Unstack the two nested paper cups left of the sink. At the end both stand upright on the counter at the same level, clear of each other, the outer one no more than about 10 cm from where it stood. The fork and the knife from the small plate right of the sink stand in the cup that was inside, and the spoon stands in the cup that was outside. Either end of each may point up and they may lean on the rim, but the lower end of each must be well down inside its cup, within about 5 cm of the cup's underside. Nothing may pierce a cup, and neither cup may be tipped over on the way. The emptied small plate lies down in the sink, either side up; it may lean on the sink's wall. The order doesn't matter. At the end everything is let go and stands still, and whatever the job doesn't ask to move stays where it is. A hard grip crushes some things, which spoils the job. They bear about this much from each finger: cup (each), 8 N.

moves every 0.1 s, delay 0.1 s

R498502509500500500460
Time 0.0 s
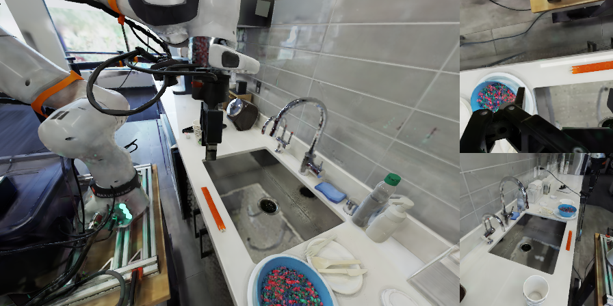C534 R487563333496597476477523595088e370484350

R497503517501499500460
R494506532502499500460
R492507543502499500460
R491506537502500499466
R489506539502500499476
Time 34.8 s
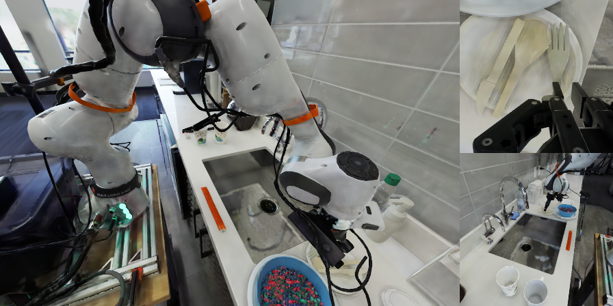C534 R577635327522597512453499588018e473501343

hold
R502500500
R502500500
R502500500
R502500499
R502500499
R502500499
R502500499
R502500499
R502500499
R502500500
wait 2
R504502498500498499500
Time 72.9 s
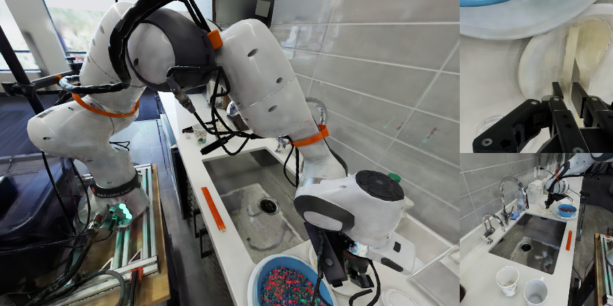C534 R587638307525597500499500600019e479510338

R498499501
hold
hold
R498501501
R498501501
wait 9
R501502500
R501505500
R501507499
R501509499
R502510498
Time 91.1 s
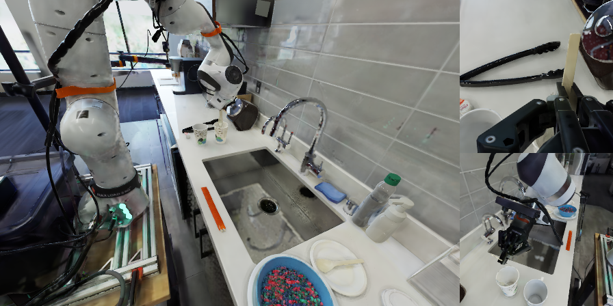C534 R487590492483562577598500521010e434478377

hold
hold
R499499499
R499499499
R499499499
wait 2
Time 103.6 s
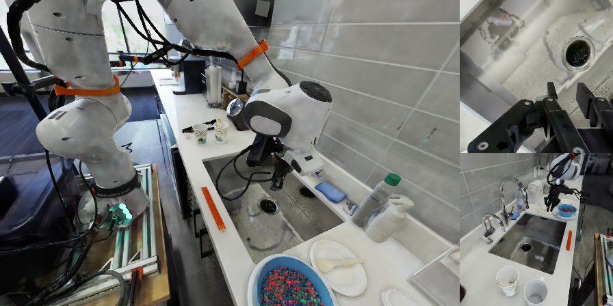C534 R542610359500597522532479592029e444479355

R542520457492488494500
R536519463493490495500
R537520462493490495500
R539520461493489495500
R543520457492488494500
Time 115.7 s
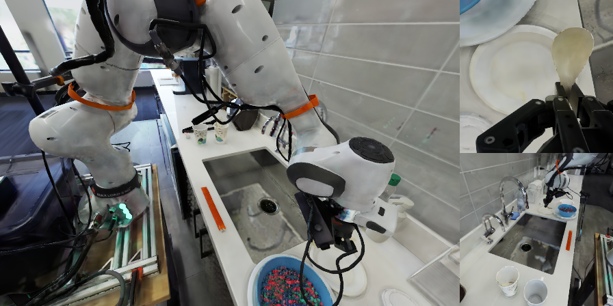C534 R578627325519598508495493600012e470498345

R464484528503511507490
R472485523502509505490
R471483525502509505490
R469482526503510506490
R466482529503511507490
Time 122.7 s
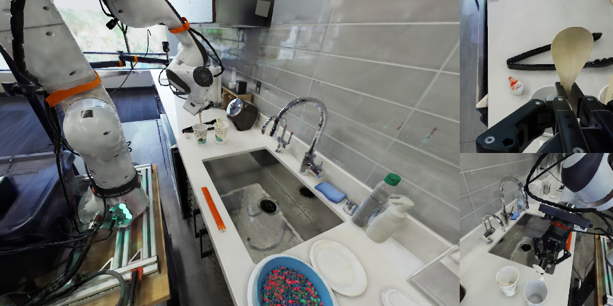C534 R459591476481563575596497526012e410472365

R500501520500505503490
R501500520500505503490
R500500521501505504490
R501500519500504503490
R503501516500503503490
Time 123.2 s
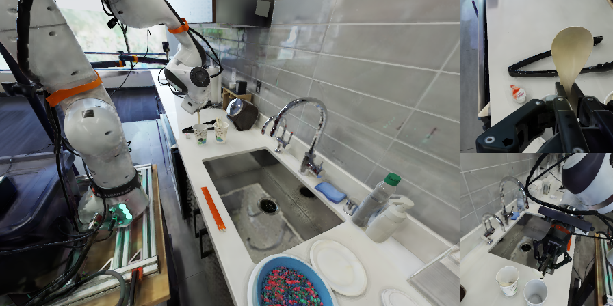C534 R457591479482562577597499524012e410473366

R504501514500503502490
R505501513500503502490
R505501513500503502490
R505500513500503502490
R504501511
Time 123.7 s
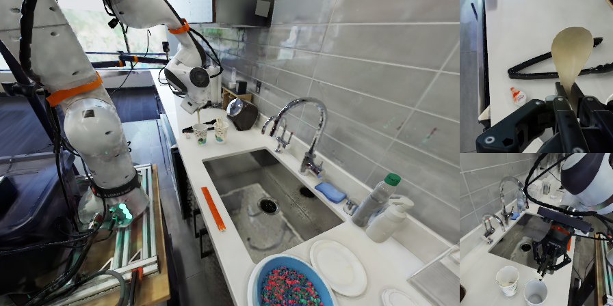C534 R458591480483562577597499523012e412473367

R503501508
R502501504
hold
hold
R500498498
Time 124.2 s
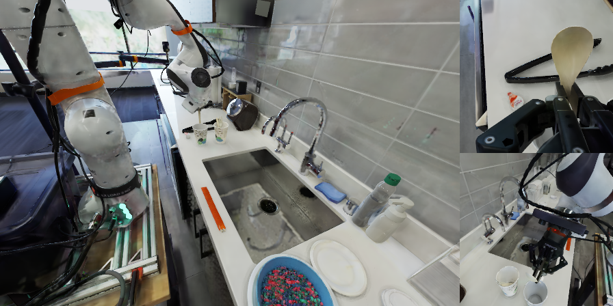C534 R458592483483562577598501521012e414473369

R500498498
R500498498
R499498498
R499498498
R499498498
R499498498
R499498498
R499498498
R499499498
R499500498
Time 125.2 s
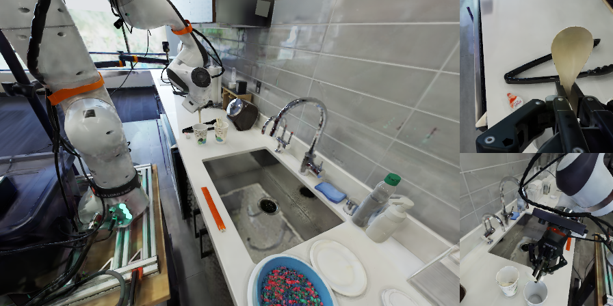C534 R459591483483561577598501521012e414473369

R498501498
R498501498
R498501498
hold
hold
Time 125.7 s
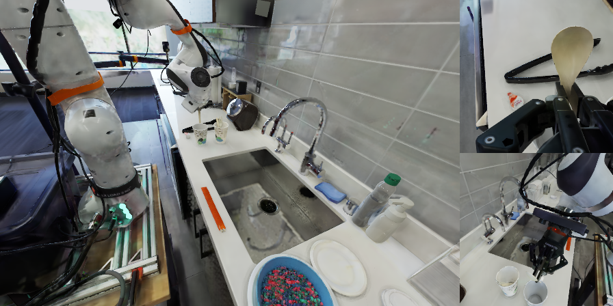C534 R458592482483562577598501521012e414473368

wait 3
R500509501
R501518502
R501532503
R501546504
R502542504
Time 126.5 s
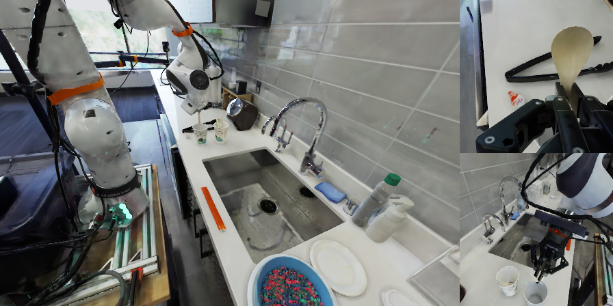C534 R457595481484561578598501520012e416473370

R504544505
R507540507
R510536509
R510528509
R511526509
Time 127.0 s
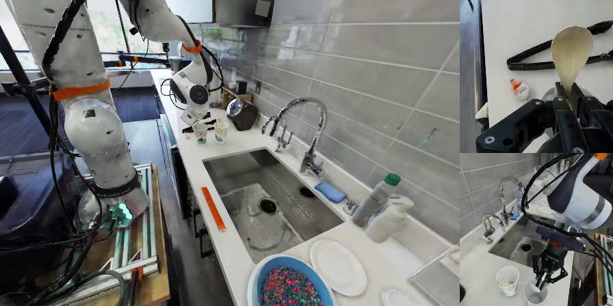C534 R456608481482561577598502521012e424475376

R510524509
R510523508
R509522507
R509520507
R509519507
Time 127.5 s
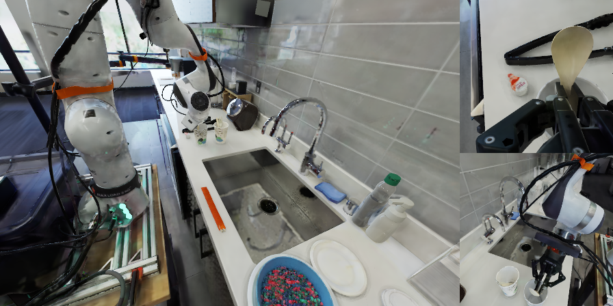C534 R456613481482561577598502521012e430477379

R509518507
R509518507
R509517506
R509514506
R508512506
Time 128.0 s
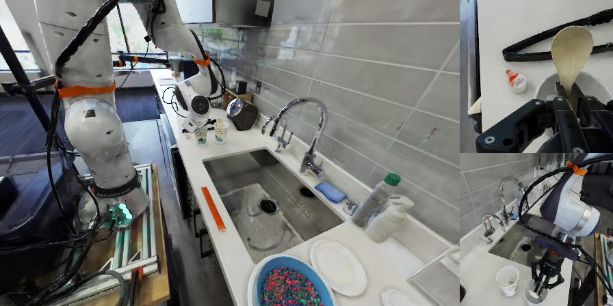C534 R456616481482561577598502521012e432479381

R508510507
R508509506
R508509506
R506508505
R505507504
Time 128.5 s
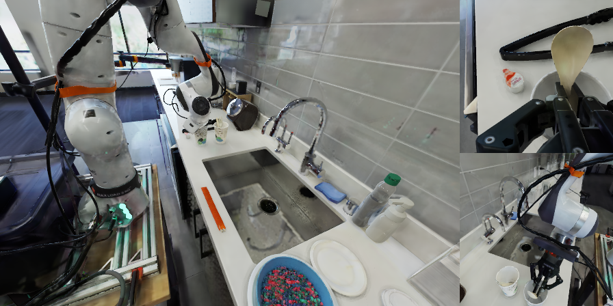C534 R458617482483561577598501521012e434480383

R503504502
R502501500
hold
R500497499
R499497499
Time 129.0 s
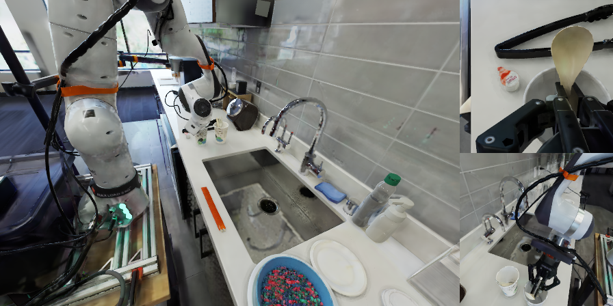C534 R459619483483561577598501521012e436481384

R498497499
R498497499
R498497499
R498497499
R498497499
R498497499
R499498499
R499498498
R499499498
R499500497
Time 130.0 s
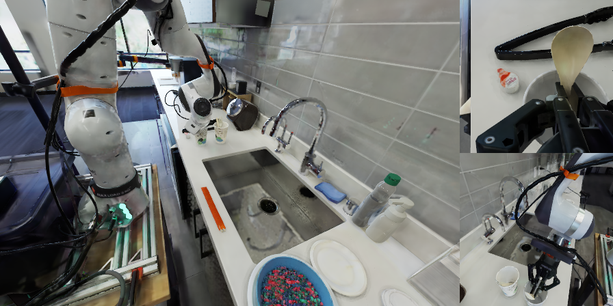C534 R459618483483561577598500521012e436481384

R499501498
R499501498
hold
hold
hold
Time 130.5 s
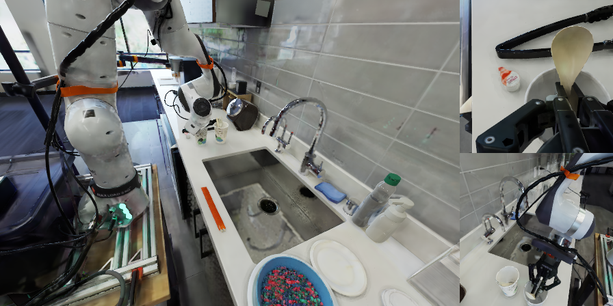C534 R458618483483562577598501521012e436481384

hold
R500499500500500500518
R500499500500500500518
R500499500500500500518
R500500500500500500509
hold
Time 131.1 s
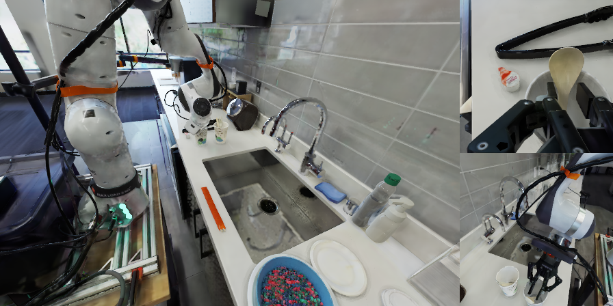C534 R459618483483561577598500521030e436480383

hold
hold
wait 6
R502482489
R505464478
R512454464498496499500
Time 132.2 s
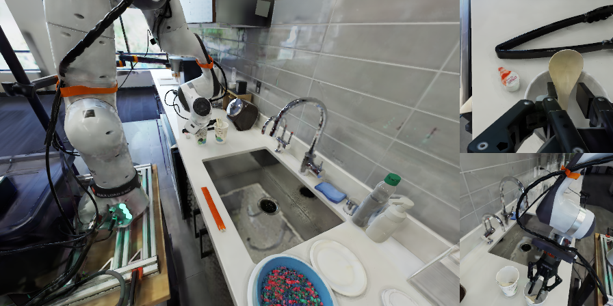C534 R460616481484562577598501520029e433479381

R516449454496492498500
R520460450494488497500
R521474450492486496500
R519487456492486497500
R519495459491485498500
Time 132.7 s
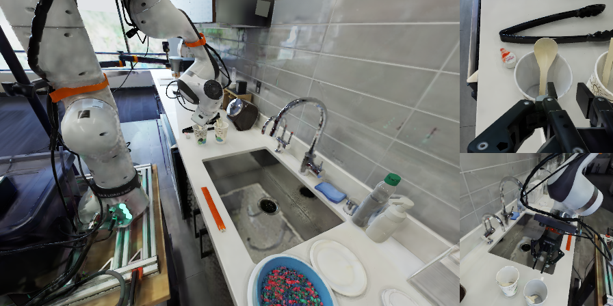C534 R469603465479569569595497532029e421474370

R521498460491484498500
R522498463491484498500
R525496465491484498500
R528495466491484498500
R527495468491484498500
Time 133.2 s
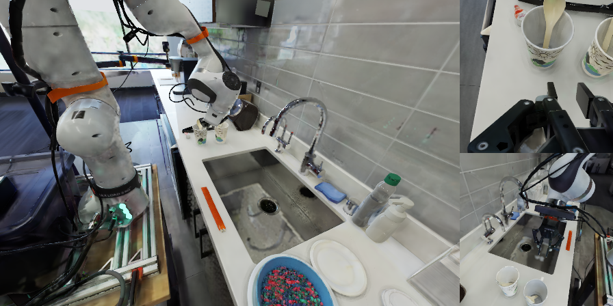C534 R478603450471579555587498550029e421473366

R529495467491484498500
R529497466491483498500
R529498467491484498500
R530501466490484498500
R531503464490484498500
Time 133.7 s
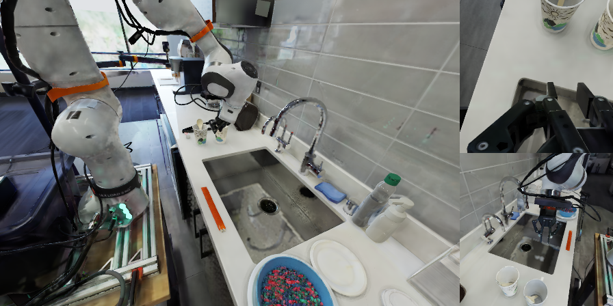C534 R487601436468586539576499565029e423473365

R530504466490484499500
R531505464490484499500
R532506463490483499500
R531506464490483499500
R532507462490482499500
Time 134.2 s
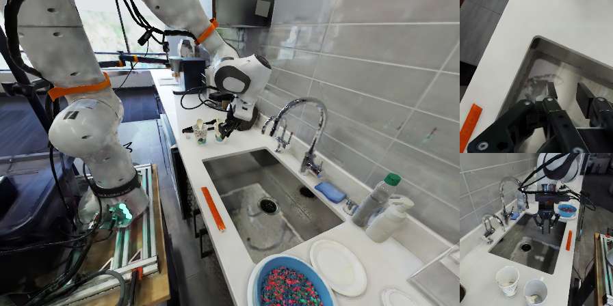C534 R497601422467592521564505577029e427474365

R532508460490481499500
R531508461491482499500
R531509459490482499500
R531509458490481499500
R530509459490482499500
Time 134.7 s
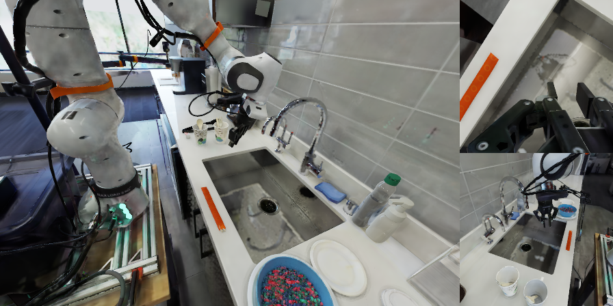C534 R506602408470595504549512586029e431475365

R530509458490481499500
R531510457489481499500
R530510458490482499500
R531510457490482499500
R532511456489482499500
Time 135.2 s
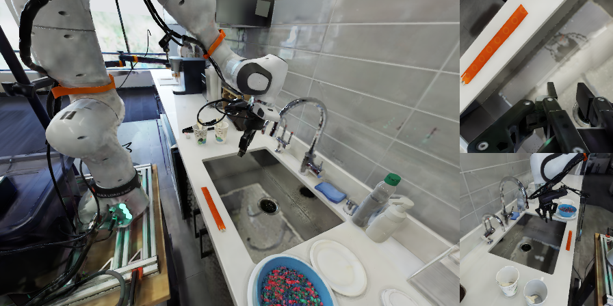C534 R515604393476596487533521592029e435476364

R533511458490482498500
R535513459490482498500
R537514459490481497500
R536514461490482497500
R538515461490482497500
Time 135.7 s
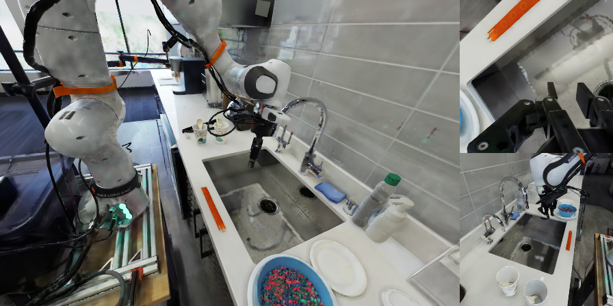C534 R524606378485594470517532593029e439477364

R539516460489481498500
R538516462490482498500
R540517462490481498500
R541517462489481498500
R540516464489482498500
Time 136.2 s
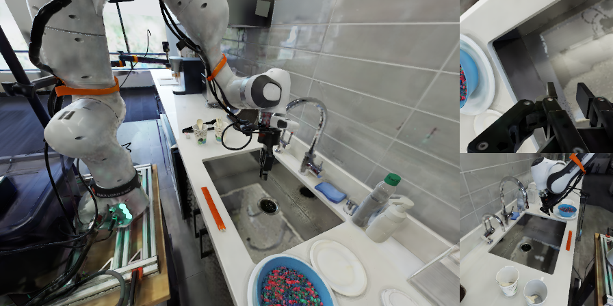C534 R534610365497590457502543590029e444479364

R541517464489482498500
R543518463489481498500
R542518464490482498500
R543519464489482498500
R544519464489482497500
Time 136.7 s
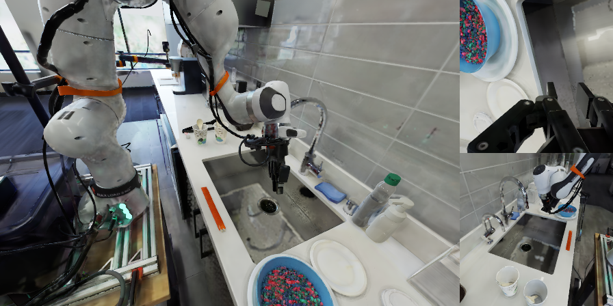C534 R546613352511584447488554583029e450482363

R543519466489482497500
R544520466489483497500
R545521466489483497500
R544520467489484497500
R545521466489483497500
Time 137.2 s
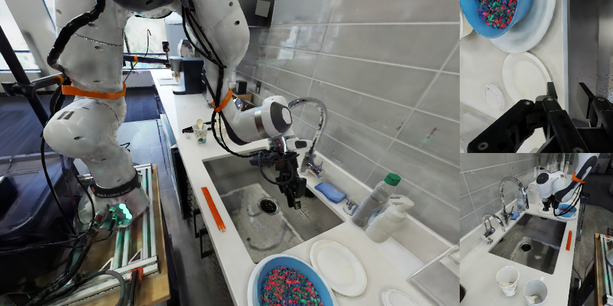C534 R558617341526576441476565572029e457486362

R545521465488483496500
R544521467489483497500
R543522468489484497500
R541521470490485497500
R538519473490486497500
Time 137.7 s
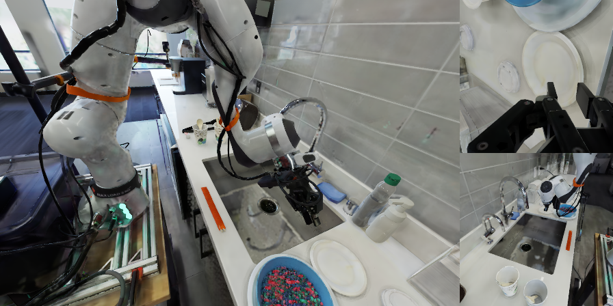C534 R570621329541567438468574559029e465492361

R534518477492487498500
R527515483494490499500
R524514486494491500500
R522512488495492500500
R520512489495492500500
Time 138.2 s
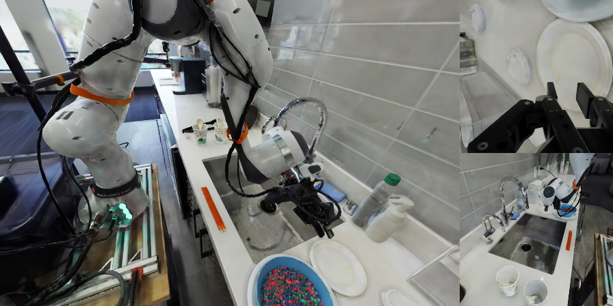C534 R577624323549561438465579550029e470496361

R519512489495493500500
R517512488495493500500
R517512489496493500500
R517512489496493500500
R515511490496494500500
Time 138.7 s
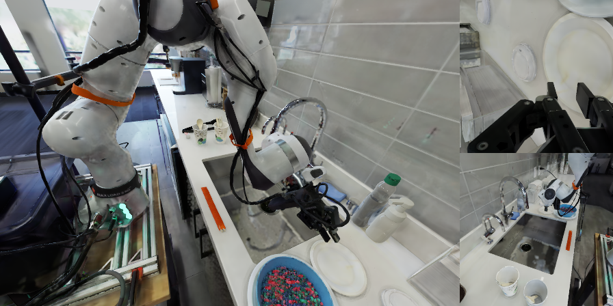C534 R580625321553559439464581546029e472498361

R513511492497495501500
R511510494498496501500
R510509496498496501500
R509509496498496501500
R509509496498496501500
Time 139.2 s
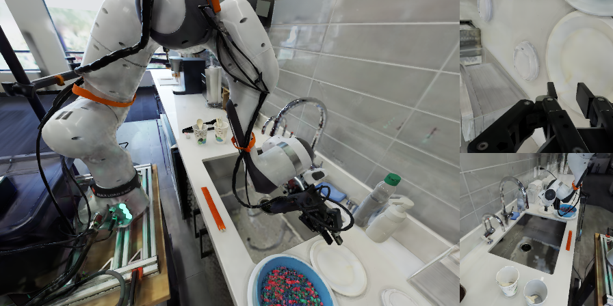C534 R582625320554558439463582545029e473500360

R507508496498497501500
R505506497
R503503499
hold
hold
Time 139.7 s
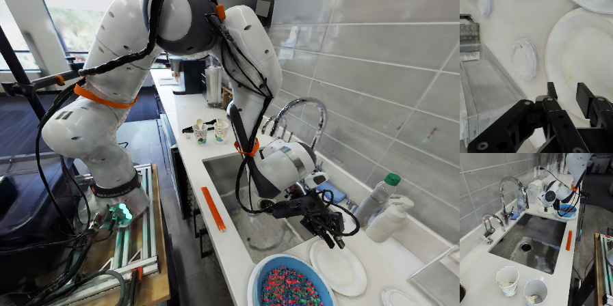C534 R584628319555557439461582542029e475502360

R499498501
R499498500
R498498500
R498498500
R498498500
R498498500
R498498501
R498498501
R498498501
R498498501
R498498501
R498498501
R498499501
R498499501
R498500500
R498500500
hold
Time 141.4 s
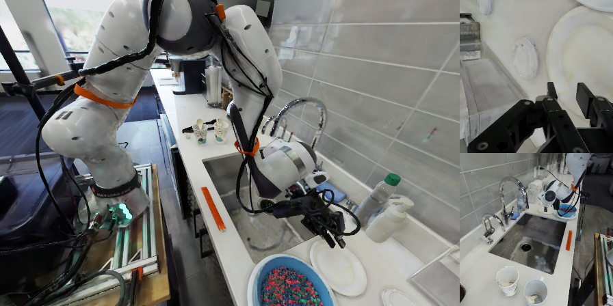C534 R584627319555557440462582542029e475502360

hold
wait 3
R501509499
R501518498
R502527498
R503535498
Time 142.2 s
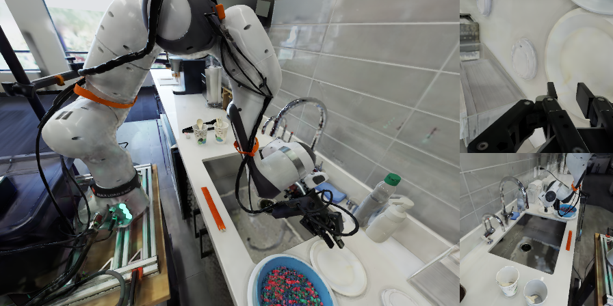C534 R583629319555558440461582543029e475502361

R502533505
R503527512
R503518520
R502511525
R498507527
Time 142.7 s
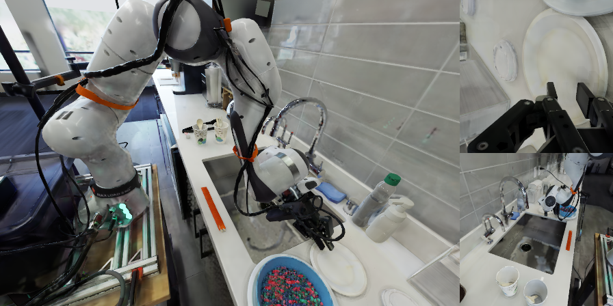C534 R581636324555559441460581543029e477505362

R494506527
R489506528
R486505528
R483494522500503500500
R483481514499503500500
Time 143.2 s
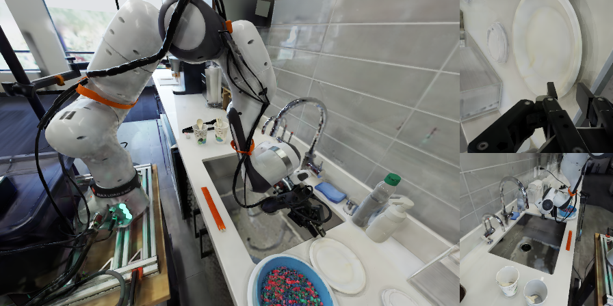C534 R578637335557558441460582542029e476504366

R478479512499504500500
R473483511499503500500
R470490512499503501500
R476495508499503501500
R480497507499503500500
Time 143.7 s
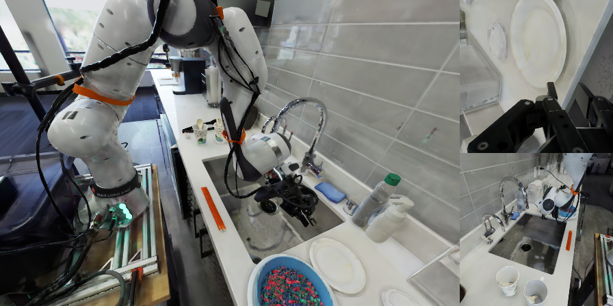C534 R571633340557558442460581542029e471499368

R483497505499503499500
R485498505499503499500
R487497505499503499500
R489497504499503499500
R490497503499503499500
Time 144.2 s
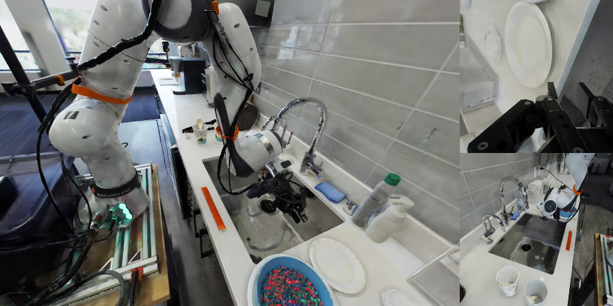C534 R566633343556558441460581542029e469496369

R491497503499503499500
R491497503499503499500
R492497503498503499500
R494497501498503499500
R497497500
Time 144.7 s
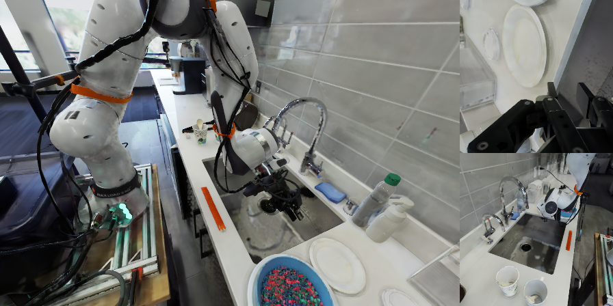C534 R563633344556558441460582542029e467495370

R498497499
R499498498
R499498498
hold
hold
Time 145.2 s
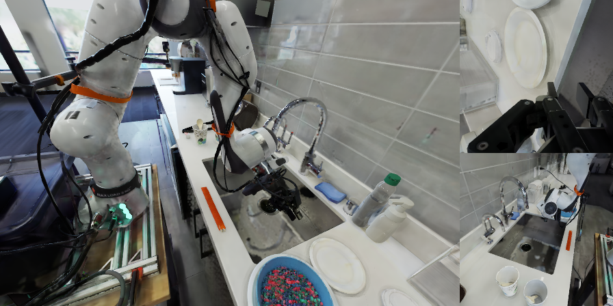C534 R563632344556557439462582542029e467495370

hold
hold
hold
hold
R506500492501499502500
R512500485502499503500
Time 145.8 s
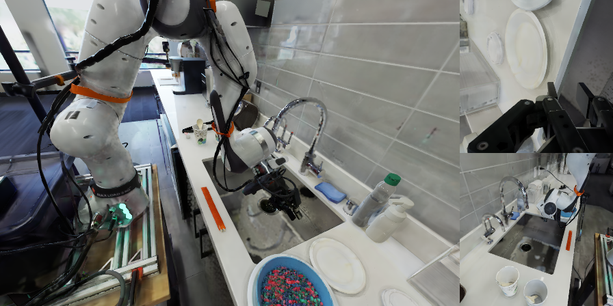C534 R563632344555556439462583542029e467495369

R521500474505499504500
R530500467507499506500
R529501471506499505500
R532503470506499505500
R533507471507498505500
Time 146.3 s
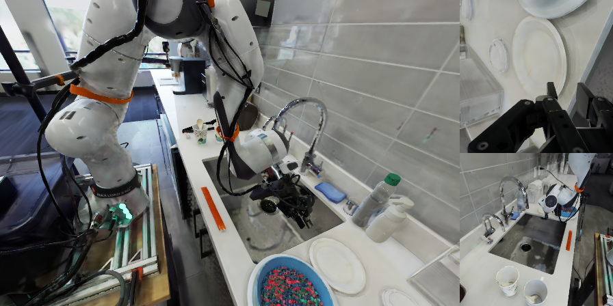C534 R569629333552562441459579546029e469495363

R537510469508498506500
R531512477506498505500
R532513474506498505500
R534514474506497505500
R534513475506497504500
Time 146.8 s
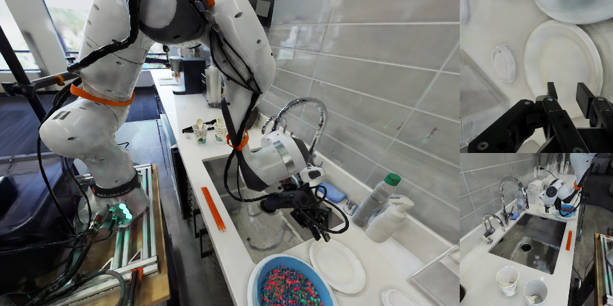C534 R577628323547569445455573552029e472498357

R535515473506497504500
R533518474505497504500
R529518480505497503500
R524524488503497502500
R519528494503497501500
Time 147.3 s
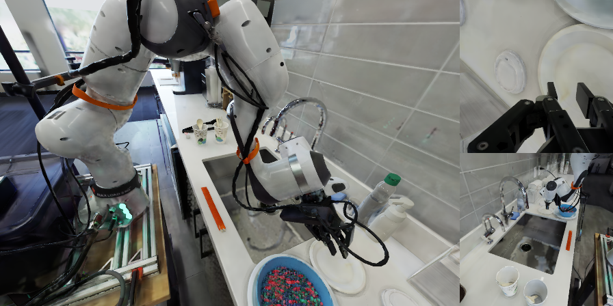C534 R584630312544573448452568555029e476503352

R516529499502497500500
R514528501502497500500
R513525501502497499500
R512522501502498499500
R512518501502498499500
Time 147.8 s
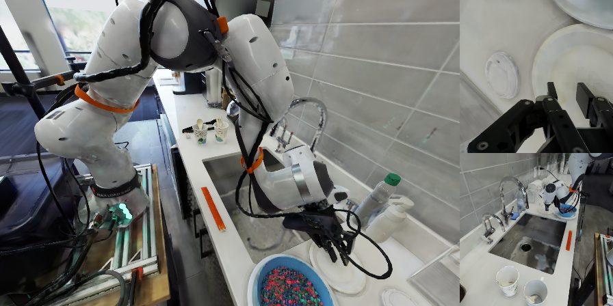C534 R585636312543574448450567555029e479507351

R511517501502498498500
R511517501502498498500
R510519501502498498500
R510517501502498498500
R510515501502497498500
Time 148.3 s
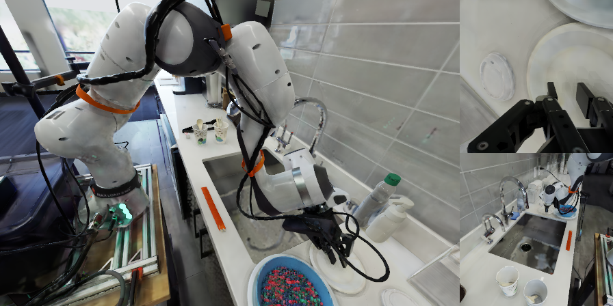C534 R585639312543574448450567555029e480509351

R510512501502497498500
R510510500502497498500
R510510500501498498500
R509510500501498498500
R508510500
